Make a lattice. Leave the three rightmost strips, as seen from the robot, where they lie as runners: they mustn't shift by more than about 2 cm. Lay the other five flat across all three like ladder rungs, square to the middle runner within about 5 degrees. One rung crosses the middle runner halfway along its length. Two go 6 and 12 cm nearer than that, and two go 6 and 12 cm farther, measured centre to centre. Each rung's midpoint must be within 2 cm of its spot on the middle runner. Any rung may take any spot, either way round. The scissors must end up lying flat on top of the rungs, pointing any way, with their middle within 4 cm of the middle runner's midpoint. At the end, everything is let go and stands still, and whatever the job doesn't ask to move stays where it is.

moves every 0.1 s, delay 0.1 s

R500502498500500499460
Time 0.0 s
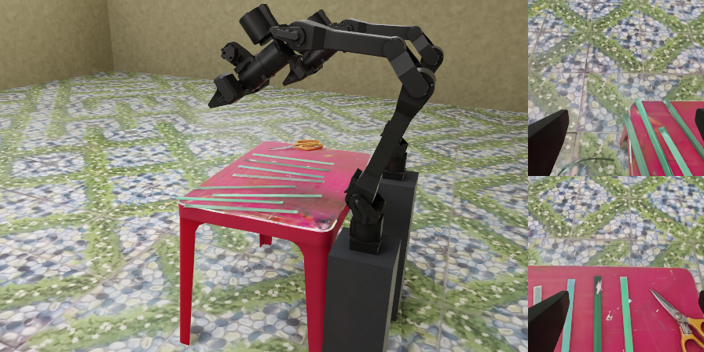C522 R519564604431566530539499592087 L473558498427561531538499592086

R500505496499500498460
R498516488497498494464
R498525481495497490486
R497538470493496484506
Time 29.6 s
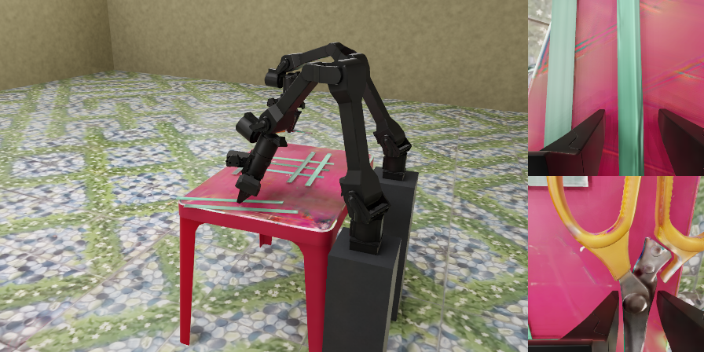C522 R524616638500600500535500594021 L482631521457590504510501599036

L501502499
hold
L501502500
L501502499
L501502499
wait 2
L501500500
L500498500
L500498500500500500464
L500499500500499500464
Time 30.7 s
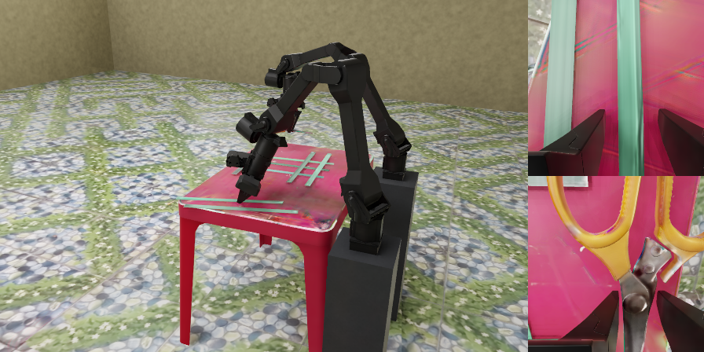C522 R524616639500600500535500594021 L482631521457590504510501599028

L500500500500500500480
L500500500500500500488
L501501499500500500488
L500500499500500500488
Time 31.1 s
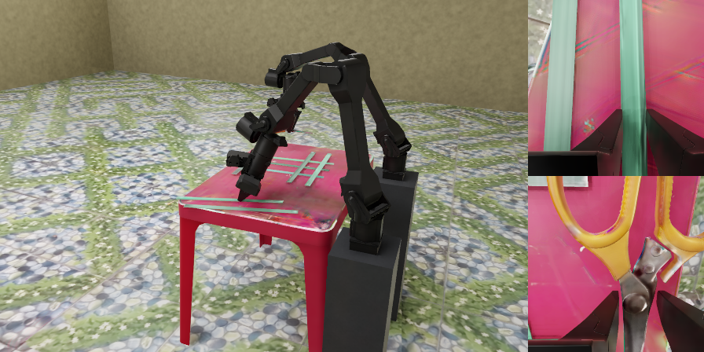C522 R524616639500600500535500594021 L482631521457590504510501600013

L500497500
L500493501
L500483502
L501477502500501500490
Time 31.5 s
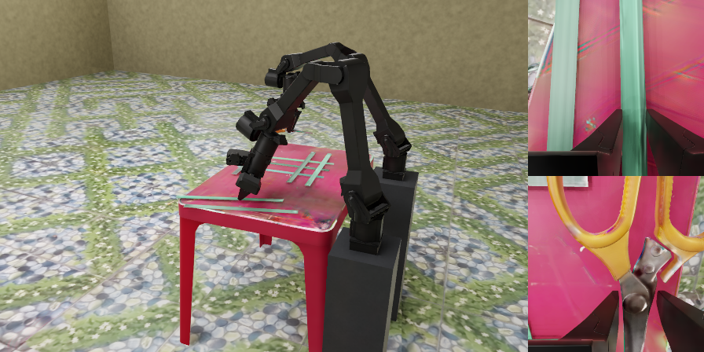C522 R524616639500600500535500594021 L482629521457590504510501600013

L502475512500509500490
L504478520499515500490
L508485534499526501490
L511492543499532501490
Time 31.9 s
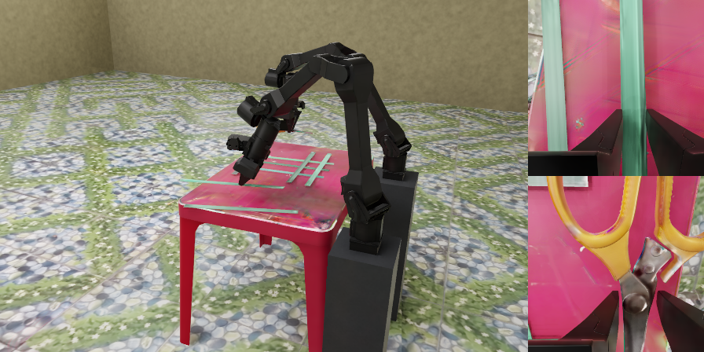C522 R524616639500600500535500594021 L483620527458590510525501597013

L513498550498538501490
L513500553498539501490
L514501554499540501490
L515501554499540501490
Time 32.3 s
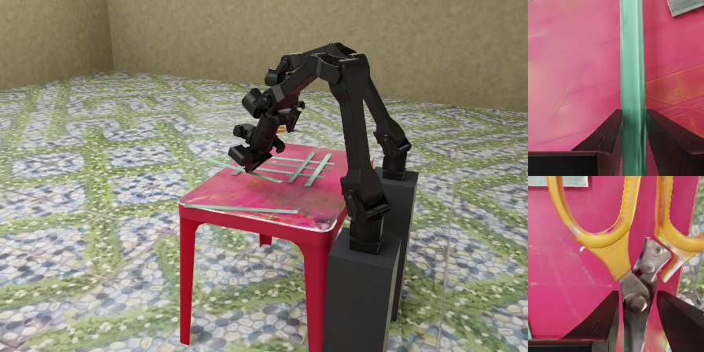C522 R524616639500600500535500594021 L488619547467590528569503572013

L514501553499540501490
L514500553500540502490
L514500553500541502490
L514502553500540502490
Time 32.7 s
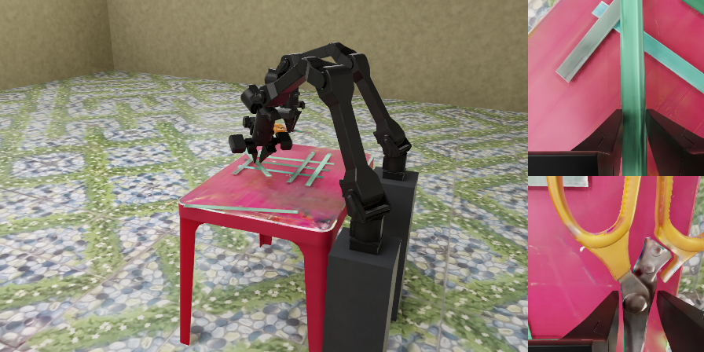C522 R524616639500600500535500594021 L494620568486590541597504524013

L514506548500537502490
L513510543500533501490
L509514531500524501490
L506515520501516501490
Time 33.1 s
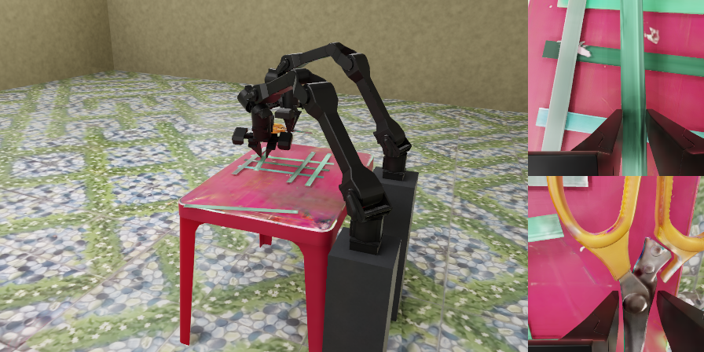C522 R524616639500600500535500594021 L499623587506590543597505475013

L502515510501507500490
L500514504
L500509501
L501506500
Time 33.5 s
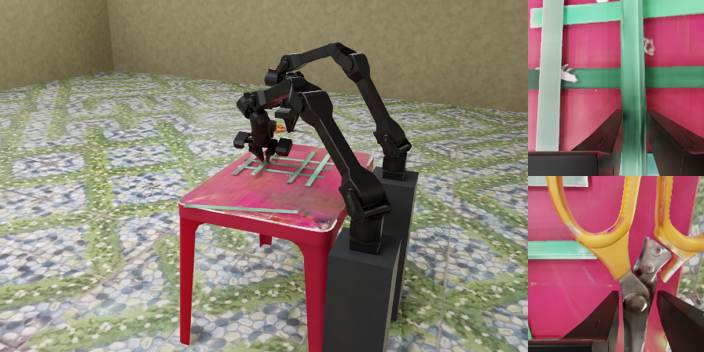C522 R524616639500600500535500594021 L500629590510590543594506465013

L501503500499500500523
L501502500499501500523
L499501500500500500520
hold
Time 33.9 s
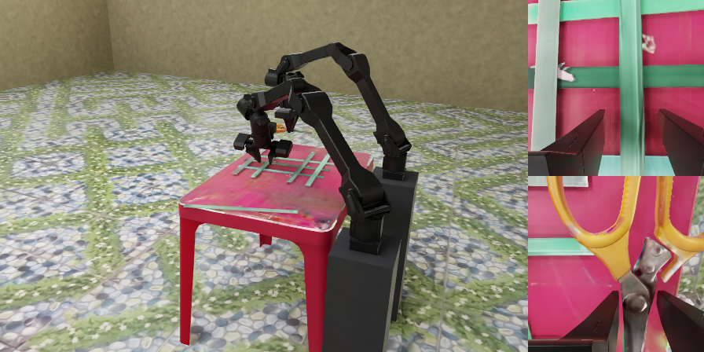C522 R524616639500600500535500594021 L500630590510590542594505465036

hold
hold
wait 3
L500497499
L500493500
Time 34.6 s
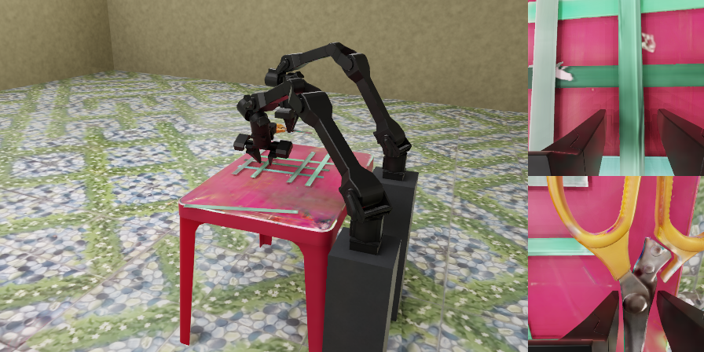C522 R524616639500600500535500594021 L500630590511590542594505465034

L500486500
L499482498500499500500
L498481486500491500500
L496480475499484500500
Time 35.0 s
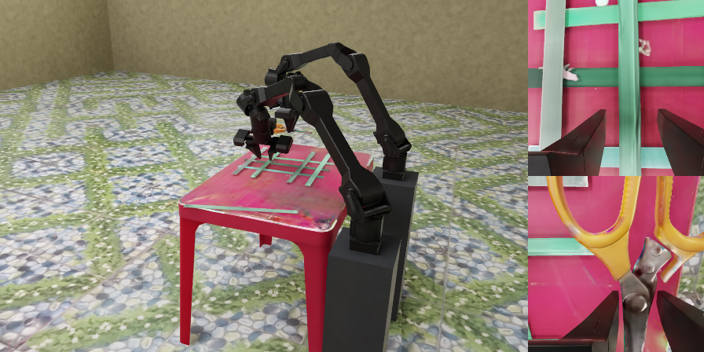C522 R524616639500600500535500594021 L501625589510590542594505467034

L494485457498473499500
L493489445498465499500
L491495436498459499500
L492498433498458498500
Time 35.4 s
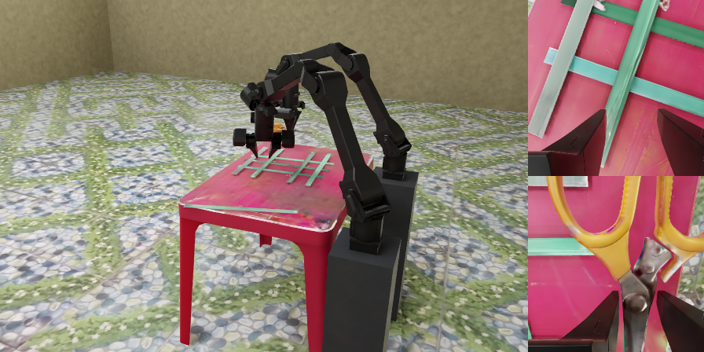C522 R524616639500600500535500594021 L498619571494591540600504506034

L492499431498457497500
L491499431499457497500
L492499431499457498500
L492500431499457497500
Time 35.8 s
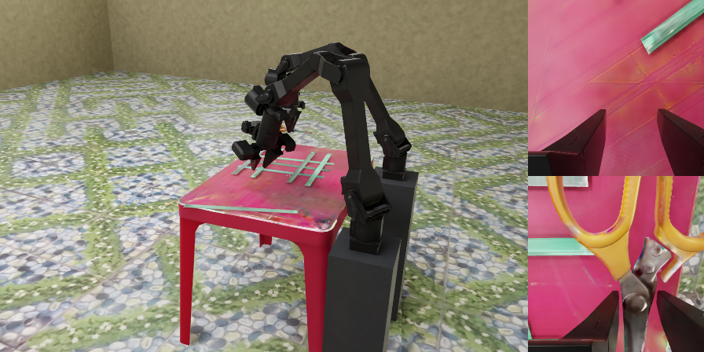C522 R524616639500600500535500594021 L495618543475593528579503561034

L493500433500458497500
L493500434500459497500
L494499446501466498500
L496500456501473498500
